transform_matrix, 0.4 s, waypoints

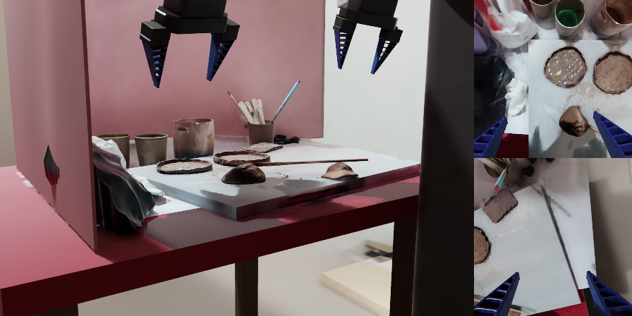R 319 -194 193, 30 5 -95, -30 -94 -14, 77. L 329 216 182, 40 -3 -91, 7 -100 6, 102. Camera -396 696 215, 76 -62 -18, -63 -78 0
right matrix: 0.905 -0.298 0.303 0.319 -0.326 -0.944 0.046 -0.194 0.272 -0.141 -0.952 0.193; gripper: 0.077
left matrix: 0.912 0.071 0.405 0.329 0.091 -0.995 -0.030 0.216 0.401 0.064 -0.914 0.182; gripper: 0.102

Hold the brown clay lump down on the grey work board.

right matrix: 0.724 -0.657 -0.210 0.281 -0.637 -0.754 0.159 -0.172 -0.263 0.019 -0.965 0.153; gripper: 0.054
left matrix: 0.976 0.216 0.028 0.319 0.216 -0.976 -0.021 0.208 0.022 0.027 -0.999 0.156; gripper: 0.097
